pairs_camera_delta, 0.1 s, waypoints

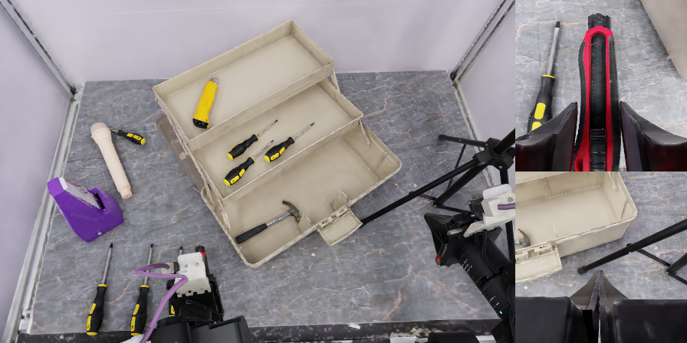R 303 79 623, -25 -67 69, 96 -25 11, 0. L -115 238 737, -9 -46 88, 99 -15 2, 36. Camera 842, -1 -45 -89

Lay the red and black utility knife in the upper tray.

R: position x=+1 y=+0 z=+0 rotation rx=-0.1 ry=-0.3 rz=-0.9 | L: position x=-32 y=-53 z=-84 rotation rx=+1.4 ry=+1.5 rz=+4.2 grip=-36
